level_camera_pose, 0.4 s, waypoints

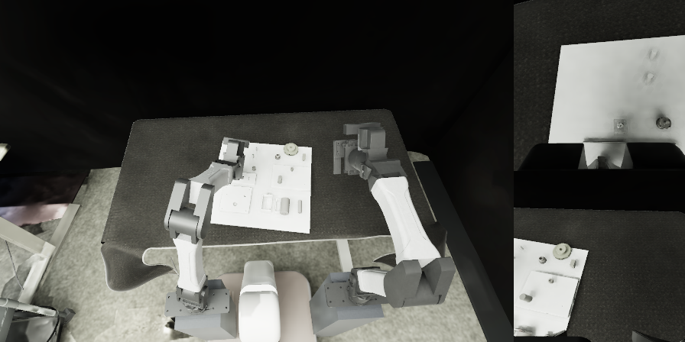R 265 769 518, -5 67 74, 100 0 7, 73. L -118 962 612, -4 77 64, 98 14 -10, 7. Camera 996, -2 84 55, 100 3 0
R566692379495567574600500507073 L470740403496577564598514490007

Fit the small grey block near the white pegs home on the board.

L469741406501580560599507489000
